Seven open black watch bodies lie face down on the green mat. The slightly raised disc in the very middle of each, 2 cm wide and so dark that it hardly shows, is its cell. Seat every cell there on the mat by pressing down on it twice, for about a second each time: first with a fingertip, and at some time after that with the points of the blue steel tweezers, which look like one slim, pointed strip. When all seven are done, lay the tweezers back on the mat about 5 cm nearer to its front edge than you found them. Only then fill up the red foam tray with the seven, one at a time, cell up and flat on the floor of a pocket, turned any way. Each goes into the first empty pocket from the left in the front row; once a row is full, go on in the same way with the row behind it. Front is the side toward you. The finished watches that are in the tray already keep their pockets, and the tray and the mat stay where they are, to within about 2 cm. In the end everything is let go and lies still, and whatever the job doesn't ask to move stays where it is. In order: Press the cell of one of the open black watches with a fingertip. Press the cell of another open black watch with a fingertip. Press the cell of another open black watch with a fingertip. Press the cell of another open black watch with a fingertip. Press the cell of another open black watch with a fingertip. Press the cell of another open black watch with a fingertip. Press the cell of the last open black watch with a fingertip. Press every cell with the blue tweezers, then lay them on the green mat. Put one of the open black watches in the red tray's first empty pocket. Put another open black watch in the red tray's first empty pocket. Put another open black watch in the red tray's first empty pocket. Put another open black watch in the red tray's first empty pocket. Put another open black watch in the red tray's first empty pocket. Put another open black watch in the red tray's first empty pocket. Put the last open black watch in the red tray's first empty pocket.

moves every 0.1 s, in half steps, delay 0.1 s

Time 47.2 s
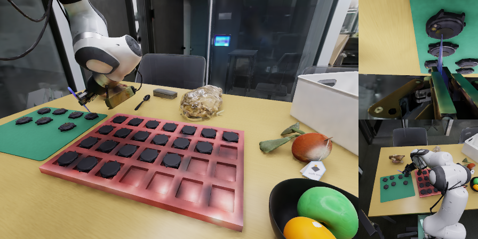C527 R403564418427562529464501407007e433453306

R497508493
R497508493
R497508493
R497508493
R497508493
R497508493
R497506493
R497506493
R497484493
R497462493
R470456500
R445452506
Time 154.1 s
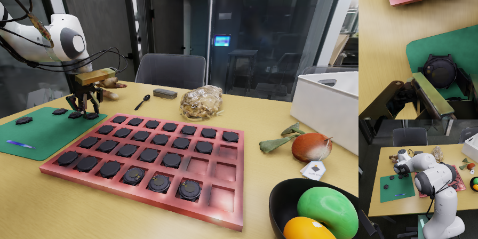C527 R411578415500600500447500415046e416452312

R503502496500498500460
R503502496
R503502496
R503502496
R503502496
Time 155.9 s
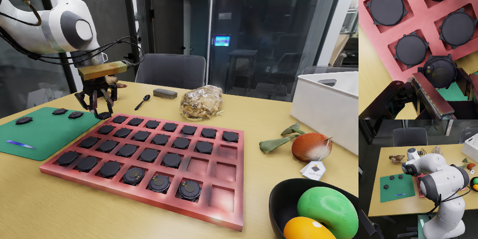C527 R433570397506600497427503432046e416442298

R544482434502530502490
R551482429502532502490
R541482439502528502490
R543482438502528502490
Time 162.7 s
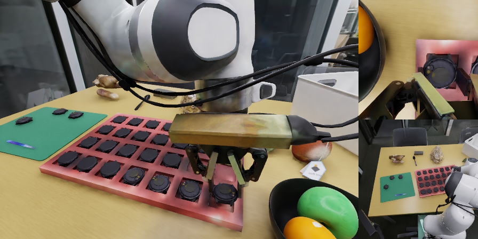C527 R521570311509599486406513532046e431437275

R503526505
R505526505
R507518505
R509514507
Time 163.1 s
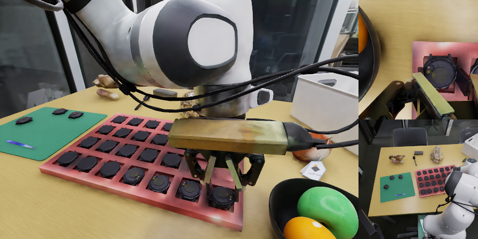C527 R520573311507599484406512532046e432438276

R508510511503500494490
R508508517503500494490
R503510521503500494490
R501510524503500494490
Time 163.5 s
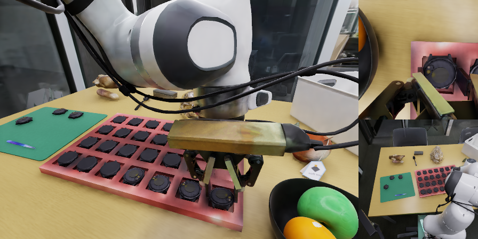C527 R519573311507598484406512531046e432438276

R501510520503500494490
R504512517510502499490
R502514514520502505490
R505516511525502510490
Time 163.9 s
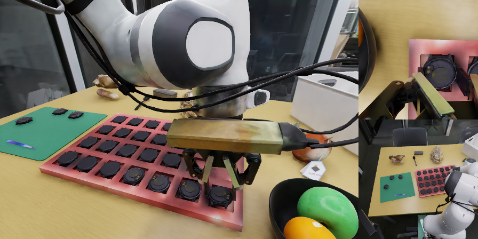C527 R519573312506599486406510532046e432438276

R505518507527500512490
R505518505521498509490
R505516505514498504490
R505514505506498499490
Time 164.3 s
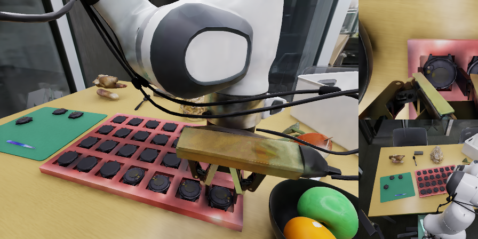C527 R519574312499600497406500533046e433438275

R505512505
R505512507
R505512507
R505512505
R505512505
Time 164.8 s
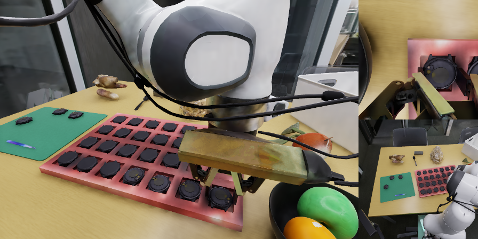C527 R519574312498600499405499533046e433438275

R505510505
R504508503
R504506501
R504500501
R504494501
R504494501502500498514
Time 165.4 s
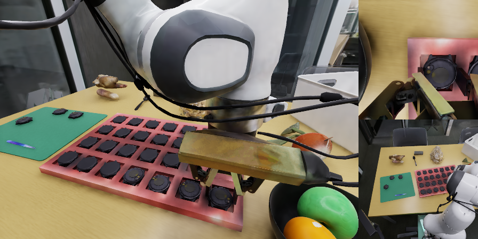C527 R519575313499600499405499532046e434438275

R504494501502500498507
R504494501502500498507
R504494501
R502468498
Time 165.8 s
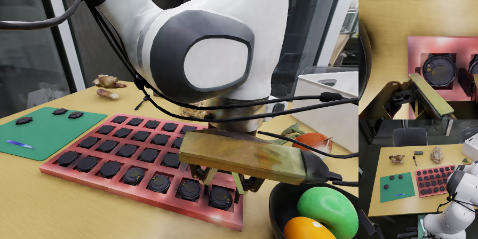C527 R520575313499600500405499532052e433438275

R503440496
R474442510500504500507
R445452520498508502507
R415470530495512503506
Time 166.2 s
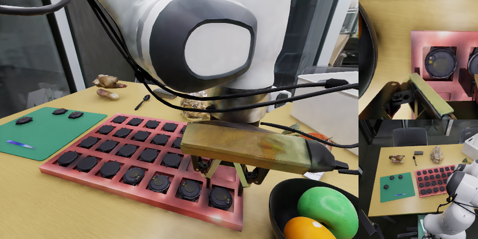C527 R520570315501600502406500533057e432437274

R396484535495512503500
R388490534493510503500
R410490519494508501500
R415488518494508499500
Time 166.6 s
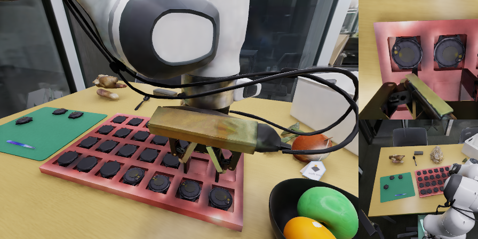C527 R509569323499600502407498537060e426435272

R417488518494510497500
R408490523494510497500
R425490517496508497500
R422490521497508495500
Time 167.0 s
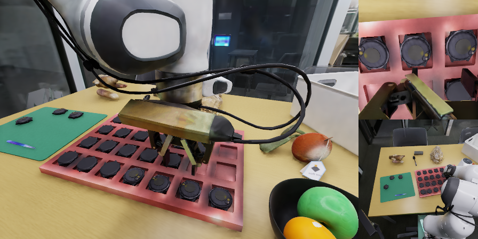C527 R497569328498600501409498540060e422434271

R422490523497510495500
R413492528497510495500
R428492520497508495500
R426492522497508493500
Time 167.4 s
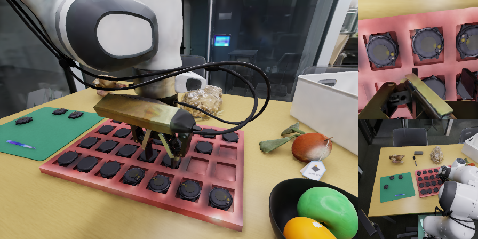C527 R487569334497600501410497544060e418433269

R424492521497510493500
R415492528497510493500
R430490520497508495500
R428490522497508495500
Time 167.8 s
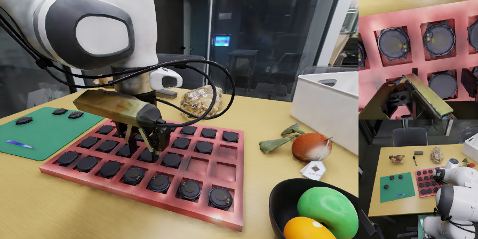C527 R476569339498600501412498547060e415432269

R428490522499510496500
R417492526499510496500
R430492520499508496500
R428492524499510496500
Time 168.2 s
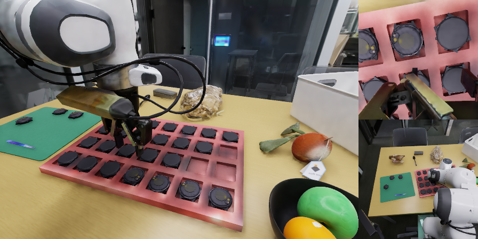C527 R466569345498600500413498549060e412432268

R426492526499510496500
R416492532499512496500
R430492524501510496500
R428492524500510498500
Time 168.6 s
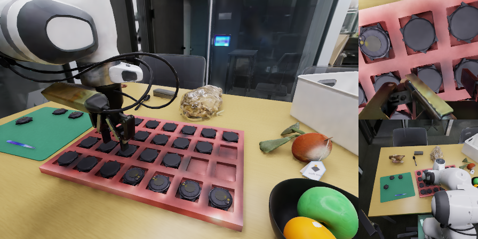C527 R455569351499600500415499552060e410432269

R426492526500512498500
R417492530500512498500
R430494524500510498500
R427494528500510498500
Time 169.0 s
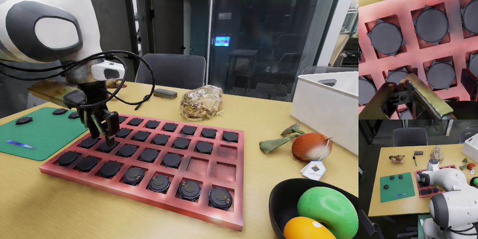C527 R445569356499600500416500555060e408432269

R425494532500512498500
R418494539500514500500
R431494532500512500500
R430496536498512500500
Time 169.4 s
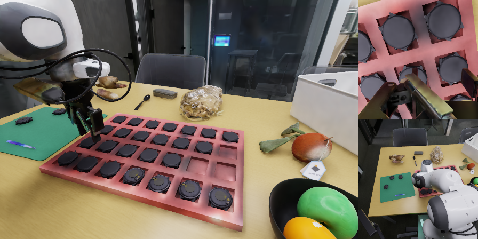C527 R434568361500600500418500558060e407432270

R428498540498512500500
R418500547498512500500
R434500539498510500500
R432500539496510499500
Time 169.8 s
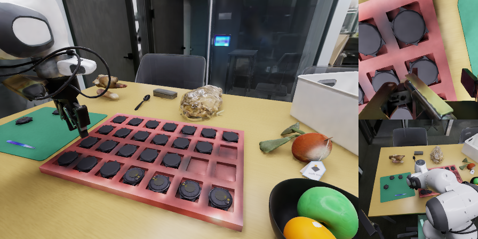C527 R423568366500600501421499561060e406432272

R431500541496512499500
R423500545496512499500
R438502536496510499500
R436502535494510497500
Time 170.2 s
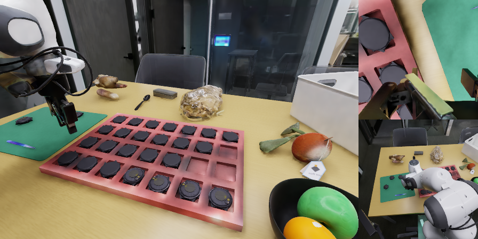C527 R412568373499600502423498564060e406433276

R436502537494510497500
R427502542495510495500
R441500534493508495500
R439502534493508495500
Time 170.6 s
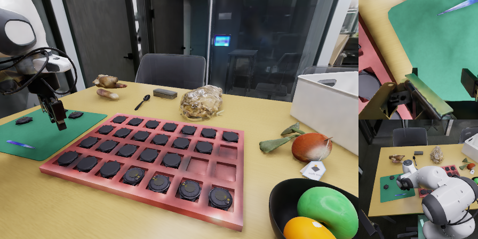C527 R401568379498600503426496567060e406434280

R438502536493510495500
R429500540493510495500
R445500530491508495500
R441502532491508495500
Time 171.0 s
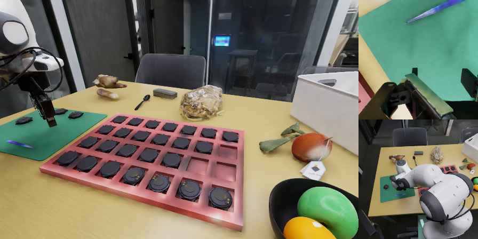C527 R391568384497600503428496569060e406436285

R440502536491510493500
R431502541493510493500
R445502532493510493500
R443504534493510493500
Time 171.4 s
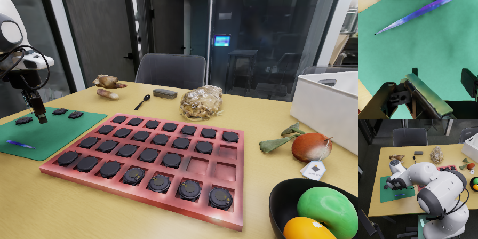C527 R380568390496600503431495572060e406438291

R442504538493510491500
R433504543493510491500
R446504535493508491500
R444510536493510491500
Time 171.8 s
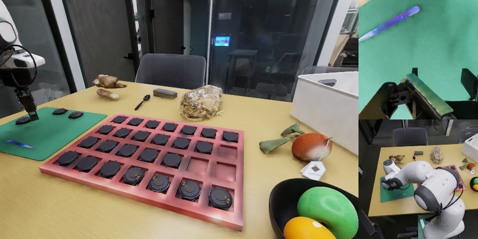C527 R369568396496600503433495574060e405441297

R444516538493510491500
R439520542493510491500
R450520535493510491500
R459520534494508489500
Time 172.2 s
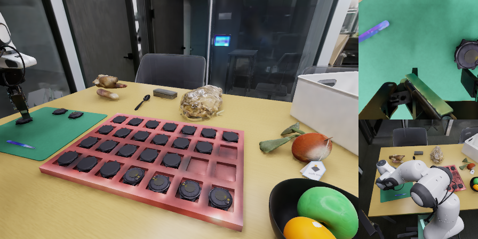C527 R359569401495600502436495577060e403445304

R471518530494506487500
R478516529496504487500
R484514524496504487500
R493510517496502487500
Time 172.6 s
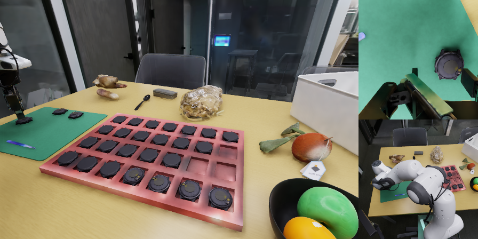C527 R351570405494600501437496578060e401449309

R500512514496502487500
R504512513496502487500
R505514511498504488500
R505514509498504486500
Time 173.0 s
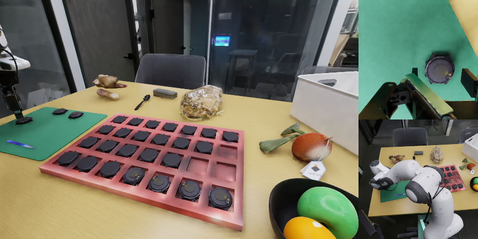C527 R348572407494600501437496577060e400451312

R505516507498504486500
R505518507498502486500
R509514505498502488500
R514510504498502488500
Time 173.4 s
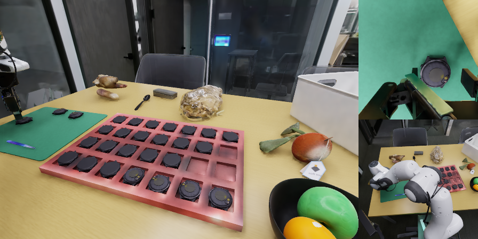C527 R346573408494600501437496578060e400452314

R518508503498504488500
R520506503498502486500
R518504501498502486500
R518504501498502486500
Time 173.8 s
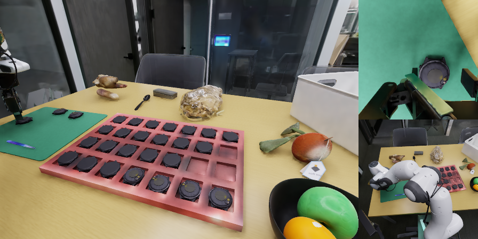C527 R346574408495600501437496578060e399453314

R512504500497502490500
R508502499499502494500
R506502501
R504502501
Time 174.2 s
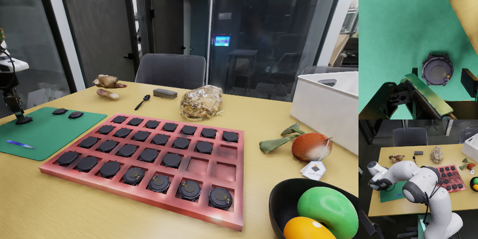C527 R347574408499600500438500578060e398454315

hold
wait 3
R498514500500502500500
R496528501500504500500
R496526501
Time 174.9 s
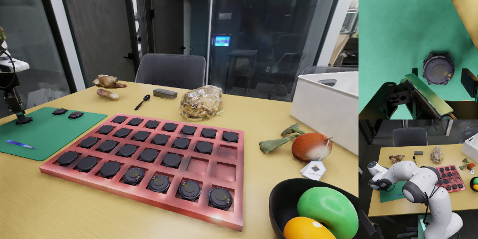C527 R348575408500600500438500579060e398454315

R493520503
R493510507
R495502509
R497500510
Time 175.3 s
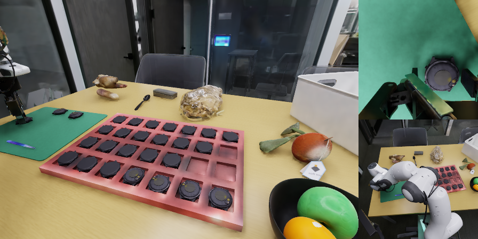C527 R348578408501600498439502579060e398455316

R497500508
R497502506502500502460
R497502504502500502460
R497502504502500502460
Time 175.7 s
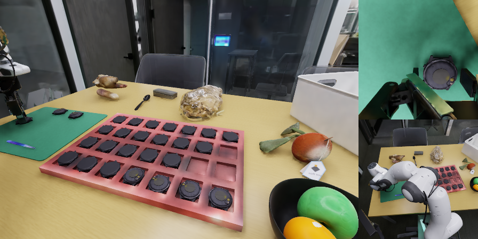C527 R348578408501600499439501579053e397455316

R498502502502500500460
R498502500502500500460
R498502500502500500460
R498502500502500500460
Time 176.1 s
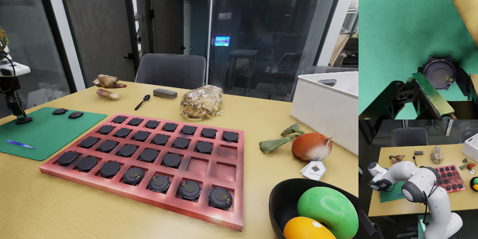C527 R347578409500600499439501579046e397455316

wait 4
R498474500
R498446500
R524438489500496500490
R548436473496492499490
R578448453492488499490
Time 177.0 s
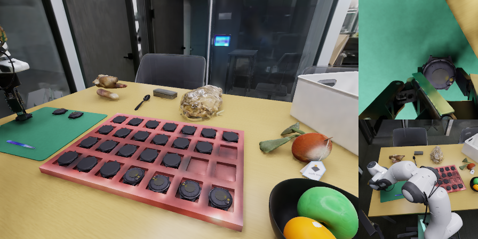C527 R348574411500600502439499579046e398454315

R596460435490488499490
R606470424488488500490
R579476429490490501490
R575480428490490501490
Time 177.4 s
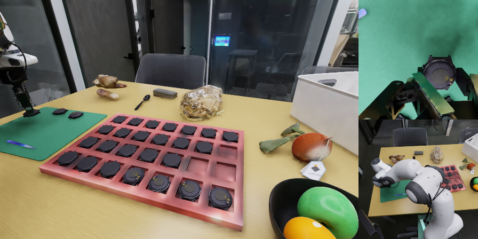C527 R360570408502600501435501576046e401449310

R573482426492490501490
R582486425492488503490
R568486435493490503490
R574486438495490503490
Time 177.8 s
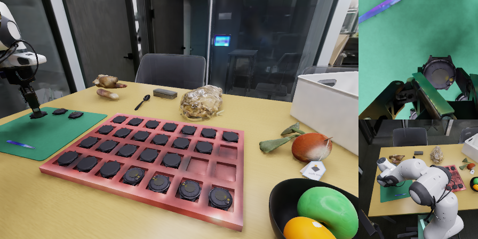C527 R370569402503600498432504573046e404445305

R576486436495490503490
R584488433495490503490
R567488441497492504490
R569488441497492504490
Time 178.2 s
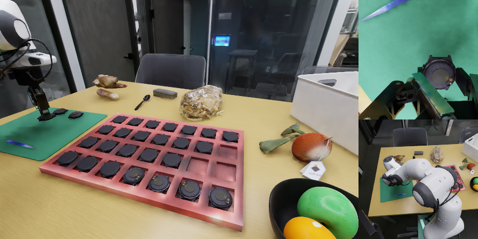C527 R381569397503600496429505571046e406442300

R571488440497490504490
R580488435495488503490
R565488445497490504490
R567488443497490504490
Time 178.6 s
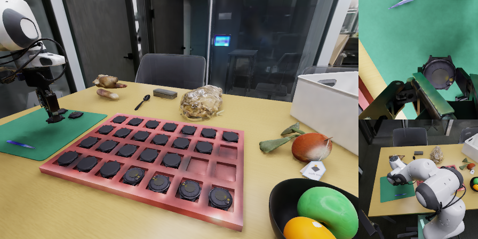C527 R392569392504600495427507568046e408440296

R569488441497490504490
R580490437497490504490
R563490444497492504490
R565490443497492504490
